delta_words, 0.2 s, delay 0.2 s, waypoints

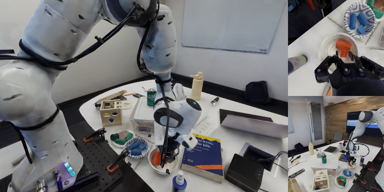R 86 596 496, -29 95 10, 1 -10 100, 48. Camera 646, -1 45 89, 100 2 0

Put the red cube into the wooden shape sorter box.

R right 3 down 18 away 7 tipaway 1 cw 2 tipright 1
